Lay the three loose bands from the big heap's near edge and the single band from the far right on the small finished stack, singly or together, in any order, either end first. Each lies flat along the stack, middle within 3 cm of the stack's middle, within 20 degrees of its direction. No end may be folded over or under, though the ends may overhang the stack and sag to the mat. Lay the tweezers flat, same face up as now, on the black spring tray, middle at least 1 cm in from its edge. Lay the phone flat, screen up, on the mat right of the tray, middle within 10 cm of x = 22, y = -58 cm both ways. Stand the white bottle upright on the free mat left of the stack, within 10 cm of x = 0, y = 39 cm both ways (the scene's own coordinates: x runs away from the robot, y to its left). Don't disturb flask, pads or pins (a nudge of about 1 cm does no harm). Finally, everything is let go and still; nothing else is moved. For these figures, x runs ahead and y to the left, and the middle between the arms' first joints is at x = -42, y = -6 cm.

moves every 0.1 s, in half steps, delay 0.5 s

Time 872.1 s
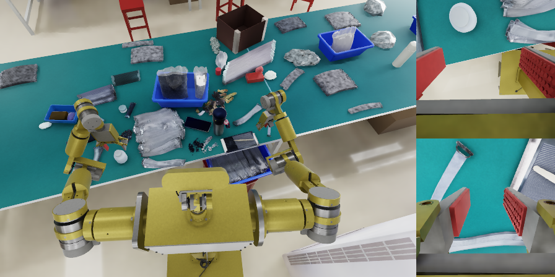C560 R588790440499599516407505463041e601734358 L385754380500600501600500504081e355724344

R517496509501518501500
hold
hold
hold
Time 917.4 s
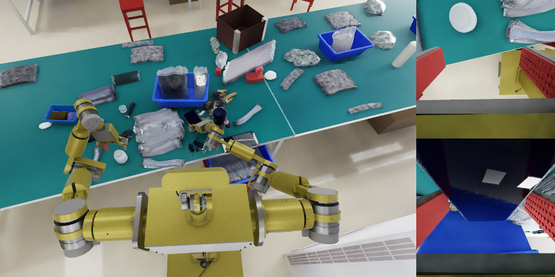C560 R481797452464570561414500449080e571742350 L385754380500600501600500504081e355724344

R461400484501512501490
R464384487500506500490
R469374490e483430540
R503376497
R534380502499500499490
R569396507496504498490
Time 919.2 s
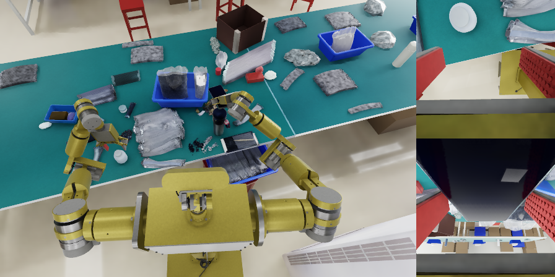C560 R526738453479575562405500468080e593721366 L385754380500600501600500504081e355724344

R612566495503506503490
R611578494504504502490
R607584492504504499490
R602590488e548562419
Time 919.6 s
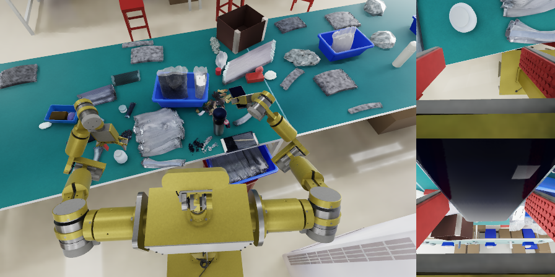C560 R554743454485576563403501476080e608728361 L385754380500600501600500504081e355724344

R602590488503504500490e539558415
R601588489504506502490
R601590486
R597592487501504501490
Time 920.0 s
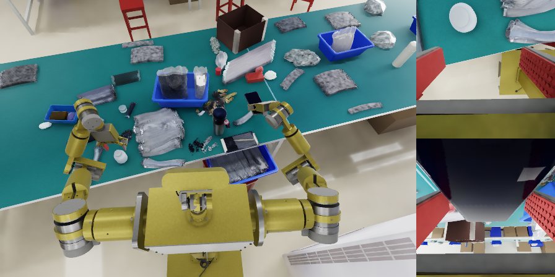C560 R576758453485573566402500478080e622741347 L385754380500600501600500504081e355724344

R594594490504504502490e514536420
R570604488e493536436
R543606491
R520580495
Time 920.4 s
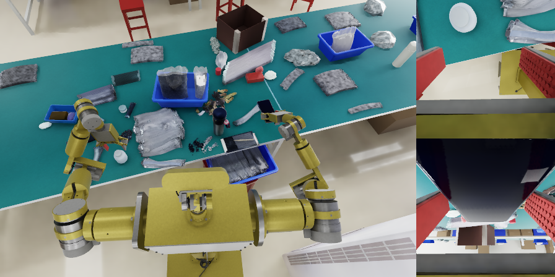C560 R597776452486571569402501480080e631752330 L385754380500600501600500504081e355724344

R507554496
R500530497e483512491
R500516497e486510494
R499508501
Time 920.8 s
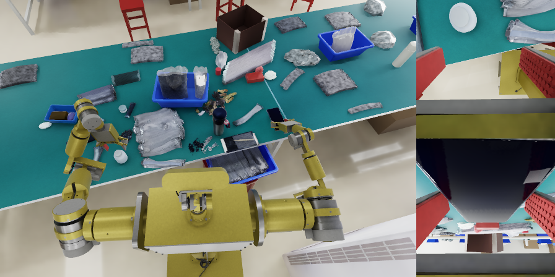C560 R613796451487570571402501482080e634757317 L385754380500600501600500504081e355724344

R500506500
hold
hold
hold
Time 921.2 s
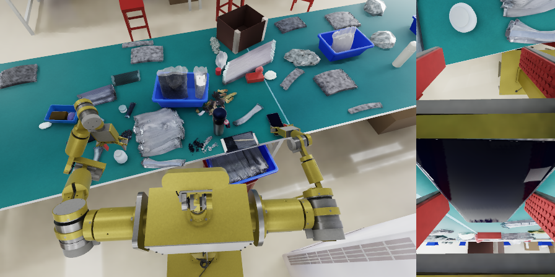C560 R613804450487570570402500482080e632759314 L385754380500600501600500504081e355724344

hold
R500502500500502500514
R500506500
hold
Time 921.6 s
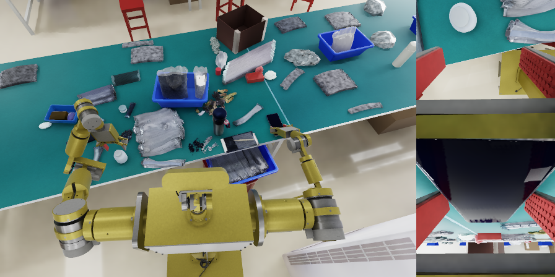C560 R613805450487570570402500482080e631760314 L385754380500600501600500504081e355724344

hold
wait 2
R500482500
R500466500
R499456496499500499500
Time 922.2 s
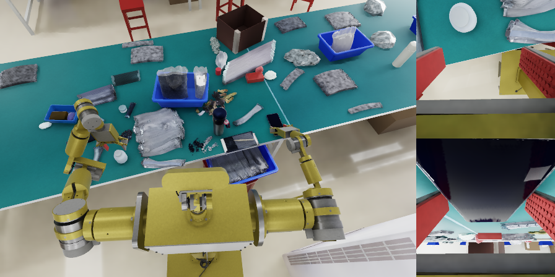C560 R613805450488570570402500482081e631760314 L385754380500600501600500504081e355724344

R502452490496500498500
R504438475485500498500
R502426460475500496500
R502422460476500495500e504460570
R504426463478500493500e495460569
R501444475483500496500
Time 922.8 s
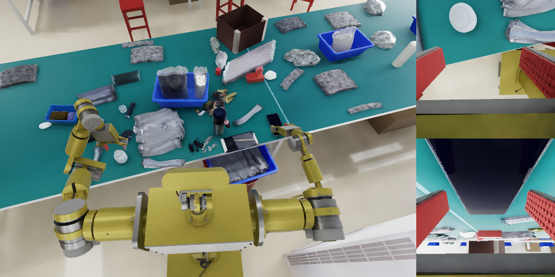C560 R614798448488572569402501483081e632757318 L385754380500600501600500504081e355724344

R499460484490500498500
R500480494
R500496500
hold
